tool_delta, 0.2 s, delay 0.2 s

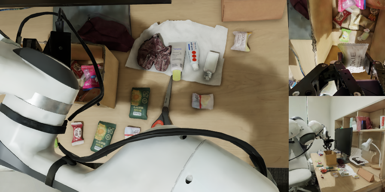R -356 677 188, -20 95 23, -7 22 -97, 39. Camera 868, -15 97 17, 99 15 0

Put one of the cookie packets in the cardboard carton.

R498499496500499499501
